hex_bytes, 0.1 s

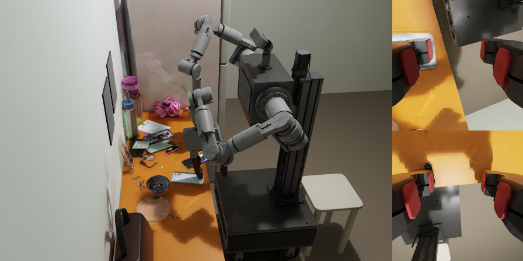R 9 1249 1783, 2 99 12, -3 -12 99, 106. L 85 1235 1411, 24 97 -3, 96 -25 -15, 106. Camera 1273, 0 56 83, 100 0 0

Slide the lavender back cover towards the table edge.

80080080080080080000080880F80D7F37FE80800D
